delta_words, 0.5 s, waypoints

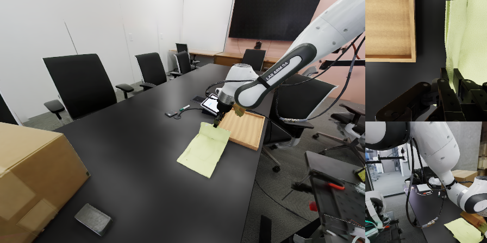R 209 456 624, -13 99 10, -51 2 -86, 8. Camera 574, 1 57 82, 100 -2 0

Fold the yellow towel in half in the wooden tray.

R right 69 up 30 near 18 tipleft 2 close 7
